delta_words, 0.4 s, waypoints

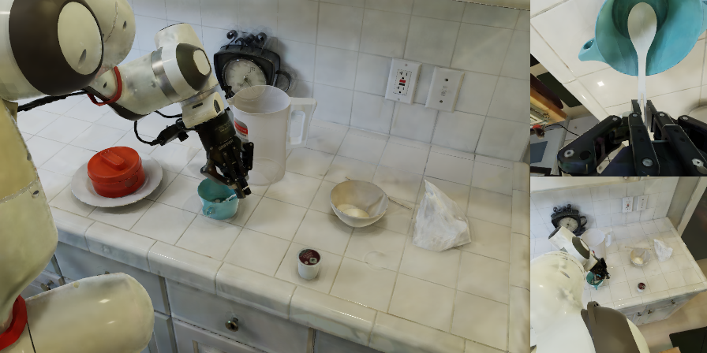R -44 672 796, 38 86 -35, 69 -1 73, 12. Camera 771, 0 62 78, 100 0 0

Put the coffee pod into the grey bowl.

R left 7 up 25 away 7 tipaway 1 tipleft 1 open 38
